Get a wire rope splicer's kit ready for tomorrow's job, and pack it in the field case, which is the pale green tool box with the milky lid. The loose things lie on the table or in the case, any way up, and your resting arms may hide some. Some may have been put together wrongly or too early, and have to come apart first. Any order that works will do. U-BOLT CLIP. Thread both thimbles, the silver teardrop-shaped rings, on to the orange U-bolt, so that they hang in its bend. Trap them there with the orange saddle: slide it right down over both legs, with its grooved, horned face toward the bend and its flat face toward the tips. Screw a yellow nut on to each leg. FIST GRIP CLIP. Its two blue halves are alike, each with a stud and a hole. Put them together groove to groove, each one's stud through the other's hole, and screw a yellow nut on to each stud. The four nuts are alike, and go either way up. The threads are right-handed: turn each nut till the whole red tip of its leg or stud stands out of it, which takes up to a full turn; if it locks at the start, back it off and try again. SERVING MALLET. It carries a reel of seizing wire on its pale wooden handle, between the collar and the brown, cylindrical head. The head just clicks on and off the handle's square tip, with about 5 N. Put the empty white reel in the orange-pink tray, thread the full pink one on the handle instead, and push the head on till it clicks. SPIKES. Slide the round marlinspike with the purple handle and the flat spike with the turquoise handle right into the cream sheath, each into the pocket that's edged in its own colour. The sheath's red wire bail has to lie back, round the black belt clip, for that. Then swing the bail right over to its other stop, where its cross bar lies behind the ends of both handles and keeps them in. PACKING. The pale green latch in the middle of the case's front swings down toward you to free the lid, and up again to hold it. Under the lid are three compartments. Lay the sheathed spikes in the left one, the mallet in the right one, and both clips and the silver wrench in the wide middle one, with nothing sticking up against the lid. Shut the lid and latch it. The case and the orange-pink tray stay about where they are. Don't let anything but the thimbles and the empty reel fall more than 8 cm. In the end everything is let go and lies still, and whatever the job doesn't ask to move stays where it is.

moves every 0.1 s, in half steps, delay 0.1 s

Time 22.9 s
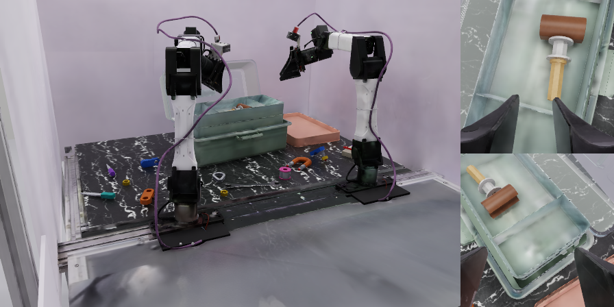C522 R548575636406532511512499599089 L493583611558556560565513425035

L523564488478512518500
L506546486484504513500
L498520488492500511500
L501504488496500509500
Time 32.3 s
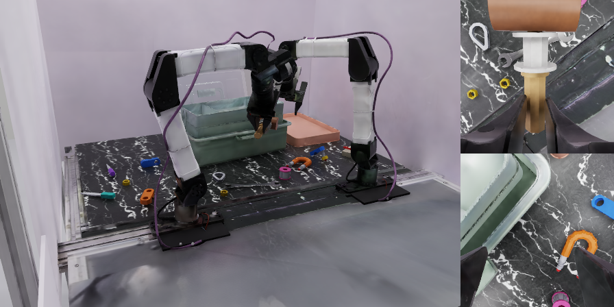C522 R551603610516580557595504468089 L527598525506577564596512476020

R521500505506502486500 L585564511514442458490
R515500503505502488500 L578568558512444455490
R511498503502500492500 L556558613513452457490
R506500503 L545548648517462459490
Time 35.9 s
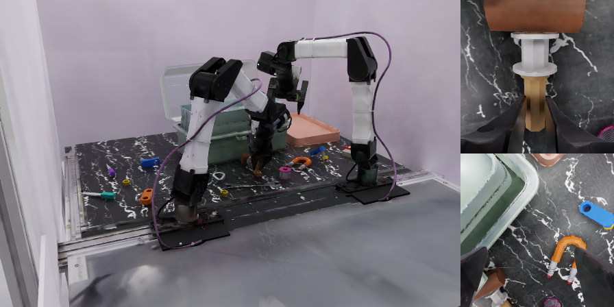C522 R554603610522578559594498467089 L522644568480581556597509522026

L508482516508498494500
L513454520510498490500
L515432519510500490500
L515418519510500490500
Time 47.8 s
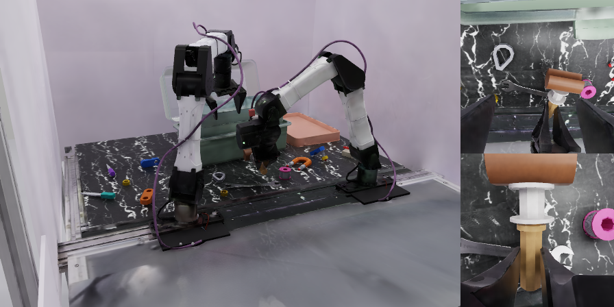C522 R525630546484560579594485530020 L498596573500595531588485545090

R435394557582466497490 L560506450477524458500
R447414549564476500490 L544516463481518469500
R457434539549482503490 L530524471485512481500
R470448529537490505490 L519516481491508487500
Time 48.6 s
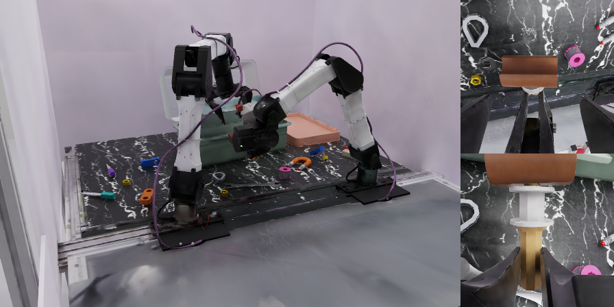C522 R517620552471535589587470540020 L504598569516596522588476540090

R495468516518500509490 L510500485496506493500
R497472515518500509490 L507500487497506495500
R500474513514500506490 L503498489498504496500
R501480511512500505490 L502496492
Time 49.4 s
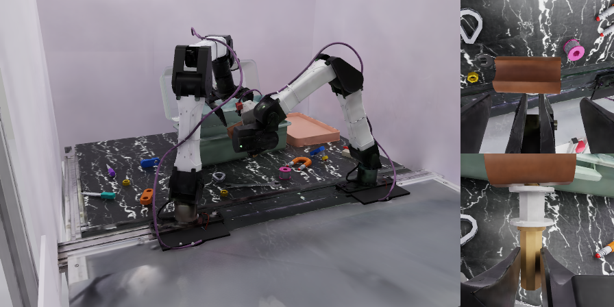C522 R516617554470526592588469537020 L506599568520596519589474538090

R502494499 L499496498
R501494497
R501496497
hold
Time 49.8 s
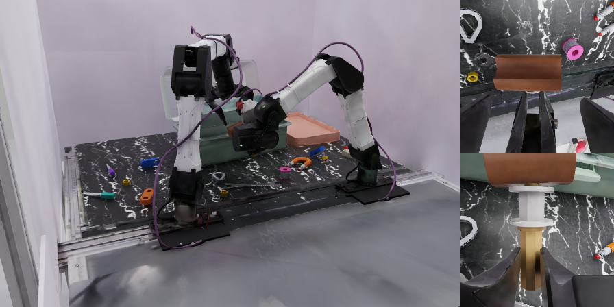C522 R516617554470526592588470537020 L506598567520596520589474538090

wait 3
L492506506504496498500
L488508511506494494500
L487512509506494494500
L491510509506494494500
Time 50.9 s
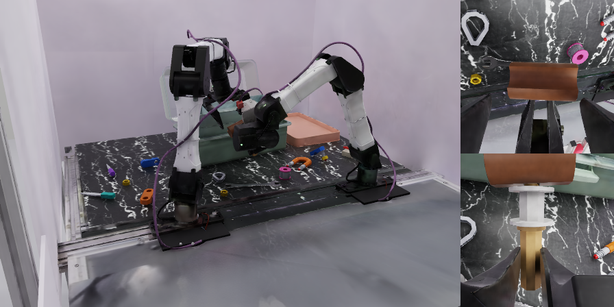C522 R516616554470526592588469537020 L503601567519596520587474541090

L512504505
L512504505
L520516512
L525528518504502495500
L525542518
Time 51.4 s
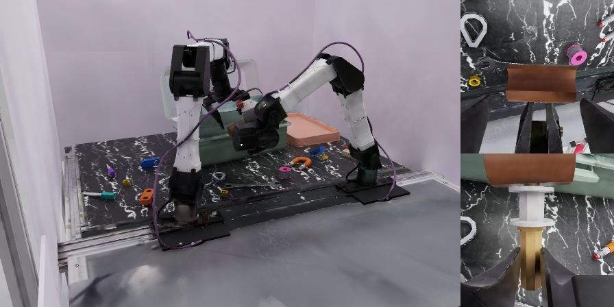C522 R516616554470526592588470537020 L504602568520596521588473540090

L523550517499500498500
L516542514
L513532511
L506520508
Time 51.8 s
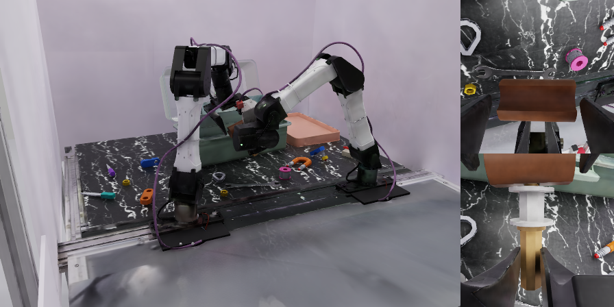C522 R516617554470527592588470537020 L506607569521595521588472539090

L500508504
L500502504
L500502504
L505502504
L505502504
L505502504499500498460
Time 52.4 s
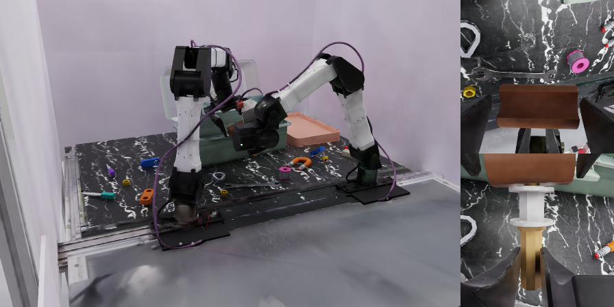C522 R516617554470527592588470537020 L506608569521596521588472539090

L503502505499500498460
L503502505500500500460
L499504503499500503460
L499502503499500503460
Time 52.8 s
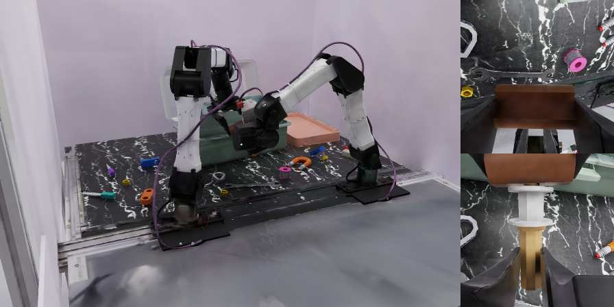C522 R516617554470527592588470537020 L506608569522595521587471539069

L497502504499498503460
L487494514
L478484523
L474480527
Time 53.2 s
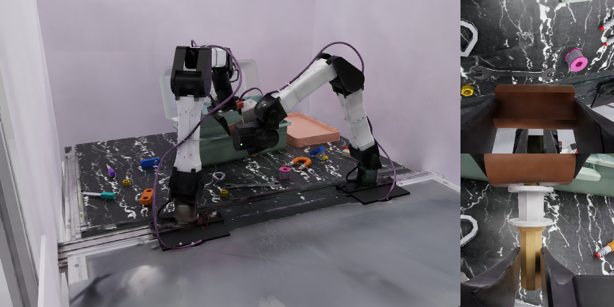C522 R516617554470527592588470537020 L506608569521596519588473540069

L471476531
L468472533
R503504496 L465470537506496499490
R503508496 L462470543512496501490
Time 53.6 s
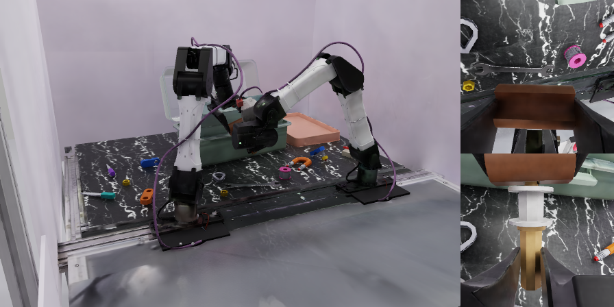C522 R515615556471524593589471536020 L506606570523596514588473540069

R503512494 L460470548514496501490
R505514493495500496490 L464476544520496503490
R505516493494500494490 L471480540521496505490
R507516492493498495490 L471482538523496506490
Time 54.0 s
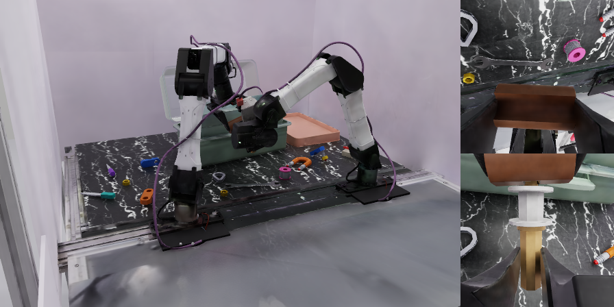C522 R515614556471523593589471535020 L506605571524596510587474541069

R507518492493498495490 L471482538523496506490
R507518492494498494490 L469482539523496506490
R505516493494498494490 L469482539523496506490
R506516494495498496490 L471482538523496506490
R506514494495498496490 L471482538523496506490
R506516494495498496490 L472484537523496506490
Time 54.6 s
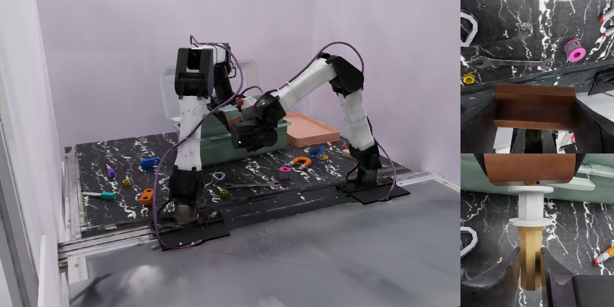C522 R515614556471523593589471535020 L506605571524596510588474540069

R508516494494500494490 L472484537523496506490
R508516494494500494490 L473484539523496506490
R508514494494498494490 L473484539522494504490
R508514494494498494490 L472482537522494504490
R508516494496498493490 L472482537523494506490
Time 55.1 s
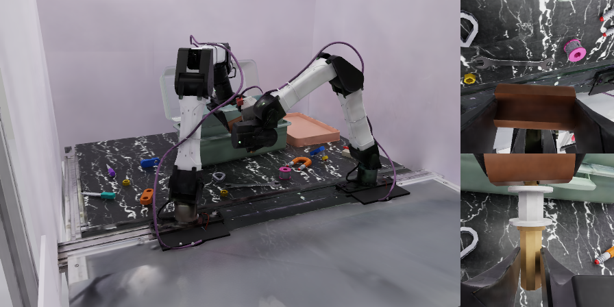C522 R515614556471523593589472535020 L506605571524596510588474540069

R508516494496498493490 L472484537523494506490
R508516494496498493490 L474484536523494506490
R508516494494498494490 L474484536522494504490
R508516494494498494490 L472484537522494504490
R508516494496498493490 L500500500500500500490
R508516494496498493490
R509516495496498493490
R509516495496498493490
R505514493494498494490 L496494509515496510490
R502514492495498496490 L495490516526494520490
R504520491494498492490 L492486520528494519490
R503514494499500494490 L496476518526494511490
R501502506504502498490 L505478504514496501490
R500498513508502498490 L510488493504496500490
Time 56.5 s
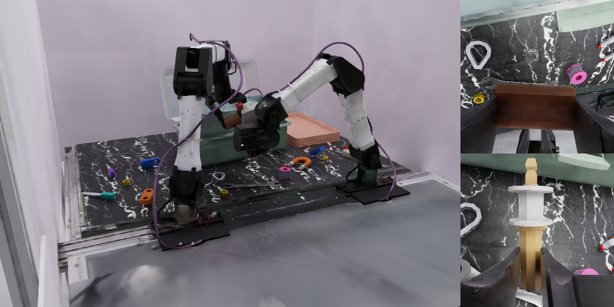C522 R517620552470534589586470540020 L502603577515595527589475539069

R496496514509502500490 L513492491501498497490
R496496514511502499490 L512492489501498497490
R497496515511502499490 L513490491
R497496515511502499490 L513488491502498495490
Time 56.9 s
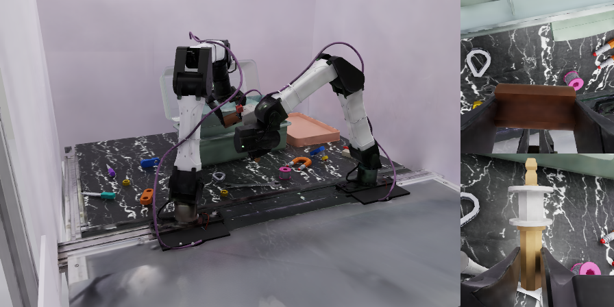C522 R518622551471538588585469541020 L501603579513595530589475539069

R494494514510502502490 L511488492502498495490
R494492514510500502490 L512488493503498496490
R493492513513500502490 L512488493
R493492513513500502490 L513488491502498495490
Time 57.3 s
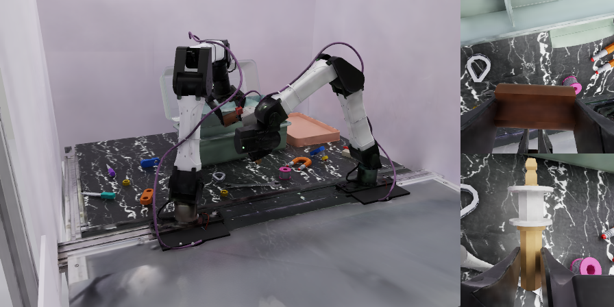C522 R519624550472541587585468542020 L501602581512594533589475539069

R490486515512502505490 L513488491
R489486517512502505490 L513488491
R488484520514502504490 L515490485
R488482520514502506490 L516490483
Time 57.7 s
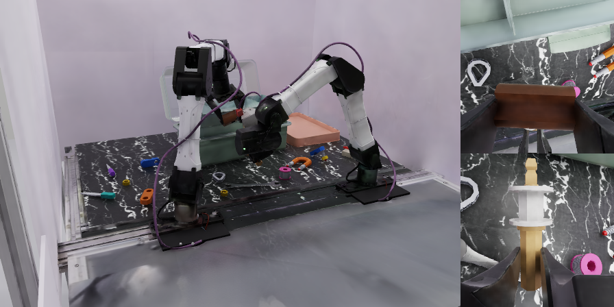C522 R519624549472542586584468543020 L500602582512593534588474539069

R486482521514502506490 L518490483
R486482521515502508490 L517490482
R486480521514502506490 L517490482
R486480521514502506490 L517492482
R487478518513502507490 L516492483
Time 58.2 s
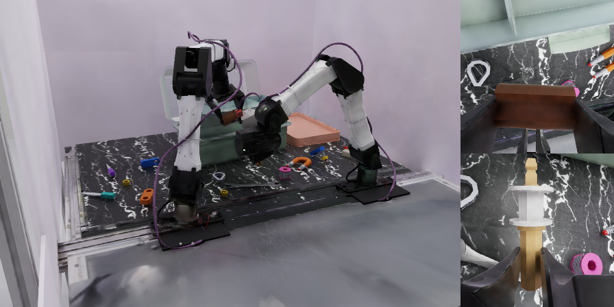C522 R519625549472541587584467543020 L500602582512593534588474540069

R487478514511500508490 L512492484
R490480510508500507490 L509494486
R491486505506500506490 L509498491
R494490501 L508500494
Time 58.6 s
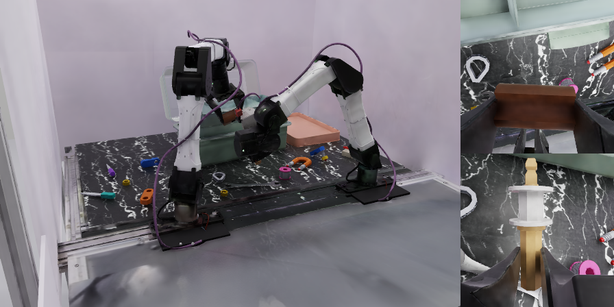C522 R518623551471536589585466541020 L501601581513593534587473541069

R497494499 L504502498
hold
hold
hold
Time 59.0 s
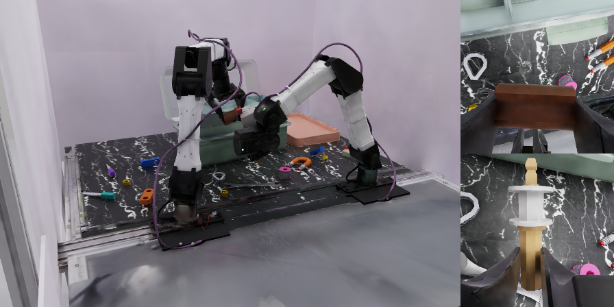C522 R517622551471535589585467541020 L501601580514593533587473541069

R507500526494512514490
R514498552489522531490
R546512587489536542490
R581524609487546548490
R620524606487556552490
R639518596486562555490
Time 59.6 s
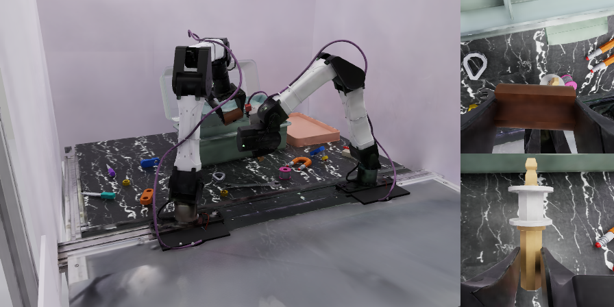C522 R527626567485535592596483522020 L501601580514593533587473541069

R648506578484566556490
R656496567483566554490
R642488572482562551490
R631488580480556547490
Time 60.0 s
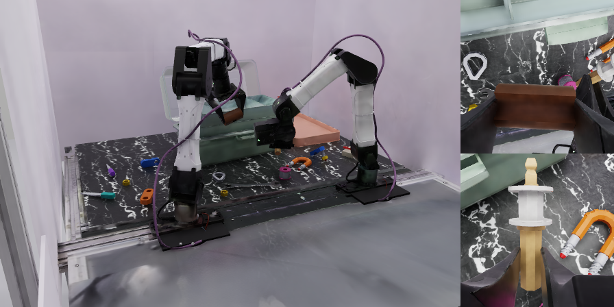C522 R545624579502537593599508494020 L501601580514593533587473541069

R613488601481550542490 L520510508522514511490
R595490615483542541490 L541520512543526520490
R568500607485530531490 L549528503558536528490
R543508595485518524490 L552522504570540529490
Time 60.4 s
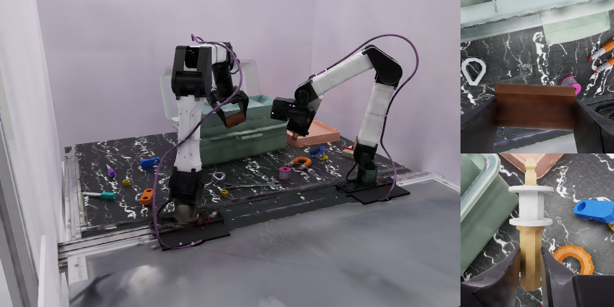C522 R568618601525543587585533459020 L507606577513591539592475528069

R515514587487508518490 L539520513576536528490
R501518588486504516490 L534524518578534527490
R501520592489504517490 L529540516572530525490
R500520598489504517490 L526552511569528524490
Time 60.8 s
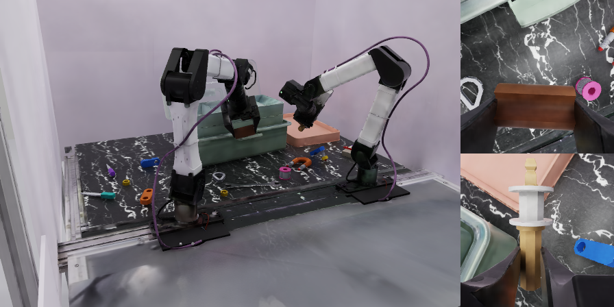C522 R575618615533548582577537448020 L513614570514578561598481501069

R491512602492502520490 L523556506560524520490
R486504605496500522490 L516552505554520517490
R484504606496500522490 L510542510548514513490
R484506606498500522490 L507536510543512509490
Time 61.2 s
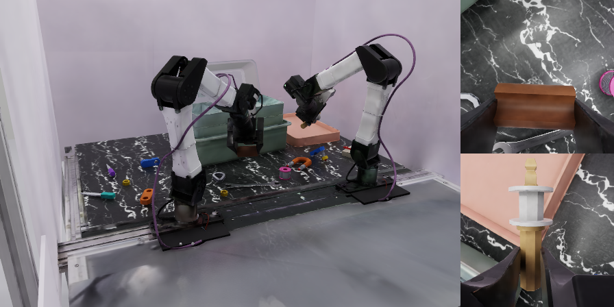C522 R579620631538552577570539440020 L516628563518568571598493483069

R481508610496500522490 L504540512532506508490
R480510612497500524490 L500546513522504507490
R475532590491496530490 L500540521517498502490
R470556568483494536490 L495548521513496502490
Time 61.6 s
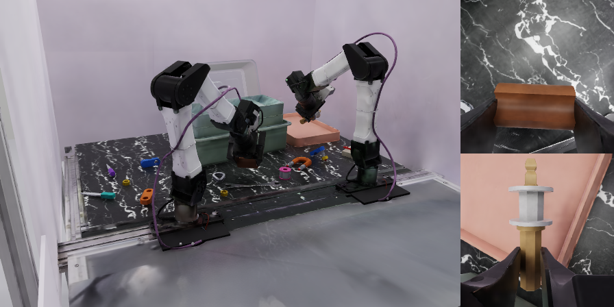C522 R582621648540555573563542434020 L517636562520562576597497477069

R469560528469490544490 L491542518508494502490
R468552503459488551490 L490532519510492502490
R470524491454488558490 L492518523510492502490
R471506484453490561490 L491516521510492502490
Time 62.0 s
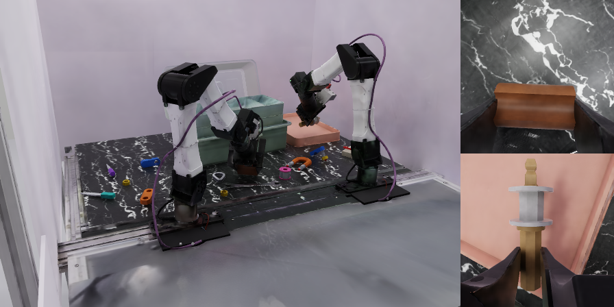C522 R582628652529571564556542428020 L517641562520562576597497477069

R470498482450490563490 L490514519510492502490
R469498476448488564490 L487512518509492500490
R470496473444488566490 L486510516508492502490
R473492471444488566490 L485508515506492503490
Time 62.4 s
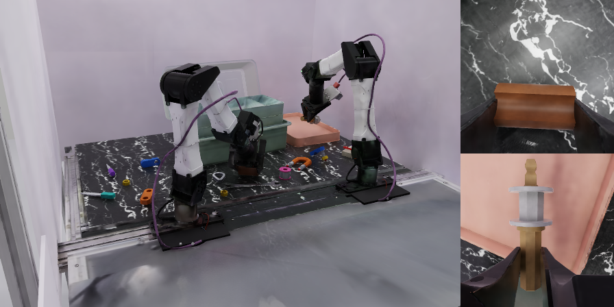C522 R584625654510587549545540420020 L517642563521560578597496477069

R477484478447488567490 L484510513505492504490
R480480483449490566490 L483512511505492504490
R481482490461490555490 L483512511505492504490
R481486494472490545490 L483512511503492505490
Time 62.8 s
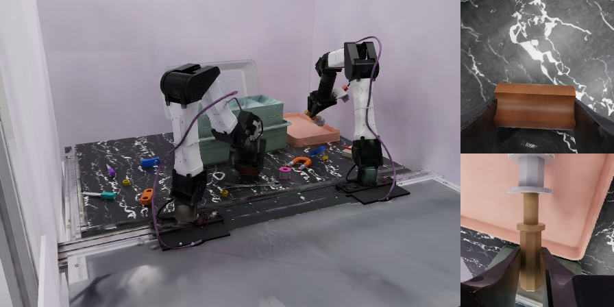C522 R588621657489594532535534413020 L517642564520559578597496478069

R464500479480488531490 L484510508502494504490
R449508473484486522490 L488506507
R449510473489488517490 L493500504
R457508480491490516490
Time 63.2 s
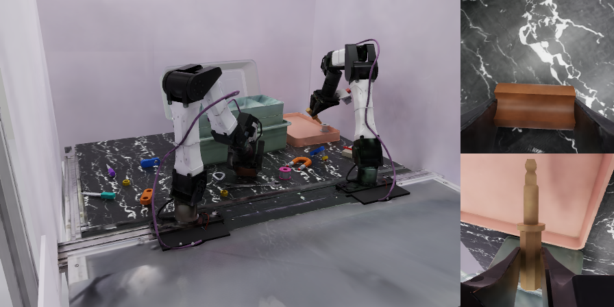C522 R588621657483595526533530411020 L515643565517558579598498480069

R460486480492490515490
R462464479492490515490
R462444484492490515490
R462432488495490516490
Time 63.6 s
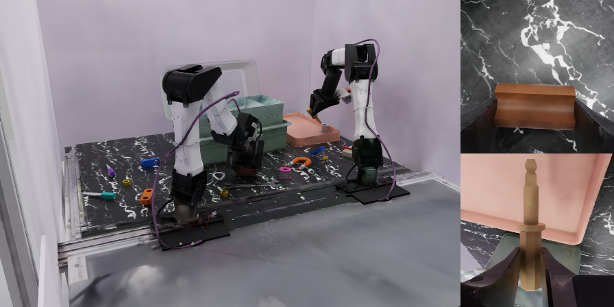C522 R588617656482595525533530411020 L515643565517558580598498480069

R462448484494490514490
R463472477490490515490
R465494476490492515490
R465500480490492515490
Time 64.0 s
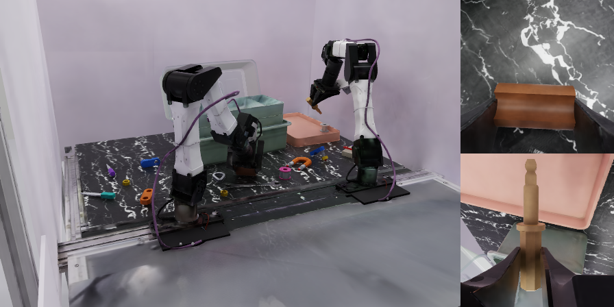C522 R587610657482595526533531411020 L515643565517558580598498480069

R465502485492492515490
R463502486494492514490
R465500489494492514490
R463500490494492514490
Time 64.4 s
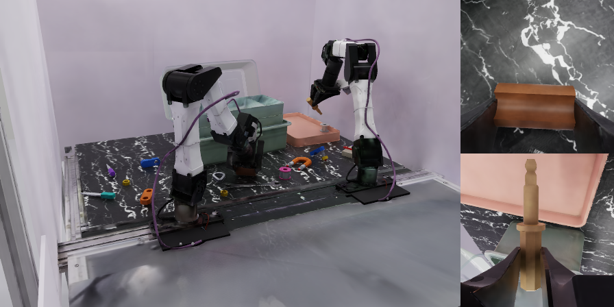C522 R587610656482595525534530411020 L515643565517558580598498480069

R466500491496492514490
R474500493497494511490
R484496495499496507490
R495496498
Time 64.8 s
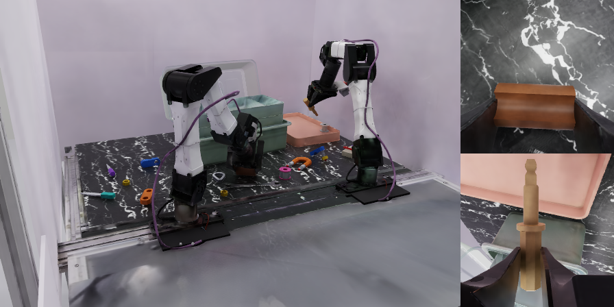C522 R583611655477595522535529411020 L515643565517558580598498480069

hold
hold
hold
hold
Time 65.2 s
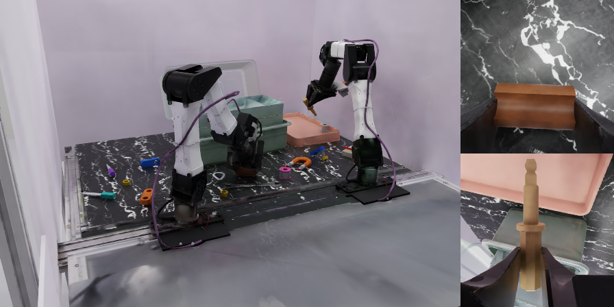C522 R583610654475594522535530411020 L515643565517558579598498480069

R493480499530478500490 L500500500500500500514
R482458496557458501490 L500500500500500500514
R481446465585438498490 L500500500500500500514
R482416441610424498490
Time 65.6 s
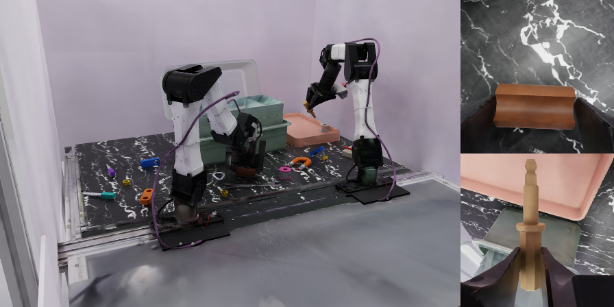C522 R582613652473593525543535417020 L515643565517558579598498480081

R487418437612428497490 L500474500
R490434447606434498490 L503448501
R492462464589444498490 L506436499498500501500
R493490465576448498490 L516426505497502499500
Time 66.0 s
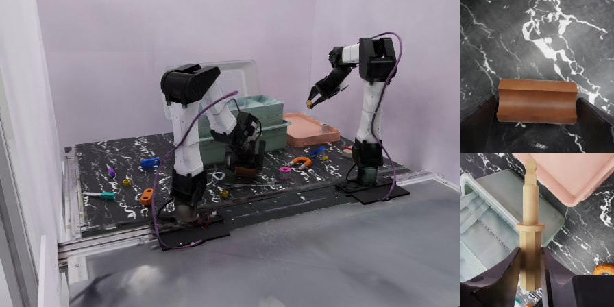C522 R580605635458574552566564462020 L515640564517559579598499480082

R495498469567454498490 L522444502490504503500
R498492471565460499490 L524468494481506508500
R495482473567460498490 L526480486473508510500
R491476475568460500490 L526482481470510511500
